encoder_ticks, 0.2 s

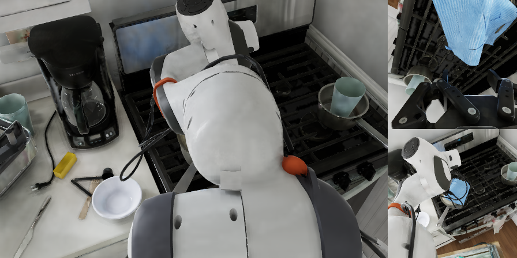R joints -18 -32 7 -147 -19 135 50, 445 -132 307, 29 -34 -89, 76 65 0, 69. Camera -243 115 969, 64 -14 -76, -22 -98 -1
1847,1679,2129,374,1831,3585,2621,69

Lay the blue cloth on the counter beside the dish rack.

1862,1665,2142,363,1847,3562,2638,70
